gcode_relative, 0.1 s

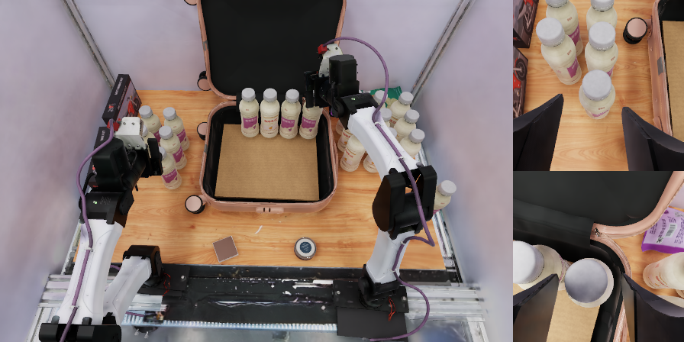R 518 -127 254, 83 29 -48, 33 -94 0, 59. L 264 322 247, 92 5 -39, 5 -100 -1, 57. Camera -189 -25 961, 51 6 -86, 10 -100 -2

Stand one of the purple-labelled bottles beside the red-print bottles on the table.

T1 G91 G1 X0.0 Y0.0 Z0.0 A0.0 B0.0 C0.0 S58.5
T2 G91 G1 X0.0 Y0.0 Z0.0 A0.0 B0.0 C0.0 S56.5
